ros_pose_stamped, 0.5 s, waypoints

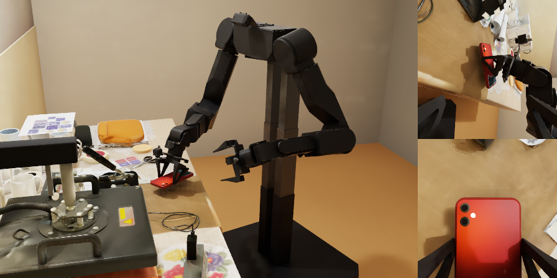R 538 11 46, 41 15 -90, 31 -95 -2, 79. L 420 201 146, 57 -71 -42, 0 -51 86, 100. Base. Camera 1202 1498 798, -46 -82 -34, -87 49 0
right_pose: {position: {x: 0.5377, y: 0.0108, z: 0.0465}, orientation: {x: -0.963, y: -0.149, z: -0.218, w: 0.043}}
right_gripper: {position: 0.0789}
left_pose: {position: {x: 0.4205, y: 0.2012, z: 0.1464}, orientation: {x: 0.830, y: 0.148, z: 0.257, w: 0.472}}
left_gripper: {position: 0.0996}
base: {forward: 0.0000, left: 0.0000, turn_left: 0.000}

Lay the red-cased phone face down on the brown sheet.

right_pose: {position: {x: 0.5422, y: 0.0058, z: 0.0286}, orientation: {x: -0.964, y: -0.148, z: -0.219, w: 0.031}}
right_gripper: {position: 0.0657}
left_pose: {position: {x: 0.4205, y: 0.2012, z: 0.1464}, orientation: {x: 0.830, y: 0.148, z: 0.256, w: 0.473}}
left_gripper: {position: 0.1000}
base: {forward: -0.0001, left: 0.0000, turn_left: -0.001}
